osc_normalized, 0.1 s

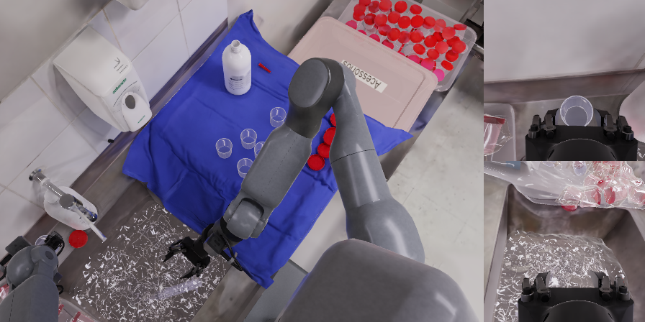R 370 41 326, 32 64 -70, 94 -9 34, 65. L 699 205 326, 50 -4 -86, -9 -100 -1, 57. Camera 148 26 1498, 21 -28 -94, -80 -60 0

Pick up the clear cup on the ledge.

[0.000, 0.000, 0.000, 0.000, 0.000, 0.000, -0.48, 0.000, 0.000, 0.000, 0.000, 0.000, 0.000, -0.16]
